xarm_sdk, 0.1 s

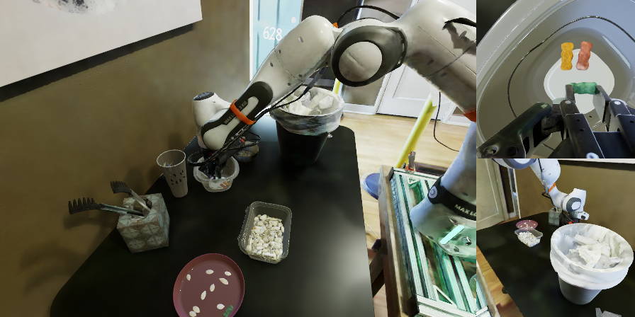R 711 -30 28, -3 0 -100, 33 94 -1, 26. Camera 352 564 655, 32 -72 -61, -93 -38 -3
arm.set_servo_cartesian([711.4, -29.5, 28.5, -179.3, -1.5, 160.6])
arm.set_gripper_position(252)

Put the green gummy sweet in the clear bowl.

arm.set_servo_cartesian([720.0, -36.9, 35.5, -179.6, -0.4, 162.1])
arm.set_gripper_position(4)
